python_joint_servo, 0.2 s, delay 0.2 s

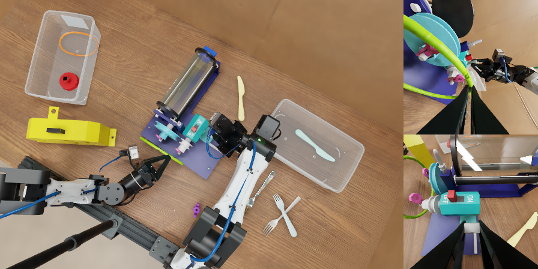R joints -1 119 94 -59 -47 -85, 420 -143 119, 7 73 -68, 99 -10 0, 22. L joints -65 102 26 71 -42 -73, 268 -57 140, 91 -39 -13, -3 -38 93, 6. Camera 271 -180 959, 14 8 -99, 49 -87 0
right.servo_j([-0.019, 2.085, 1.634, -1.024, -0.825, -1.483])
right.gripper.move(0.022)
left.servo_j([-1.131, 1.785, 0.459, 1.238, -0.727, -1.269])
left.gripper.move(0.006)

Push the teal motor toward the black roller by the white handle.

right.servo_j([0.018, 2.095, 1.642, -0.999, -0.834, -1.435])
right.gripper.move(0.000)
left.servo_j([-1.034, 1.794, 0.448, 1.297, -0.581, -1.329])
left.gripper.move(0.000)
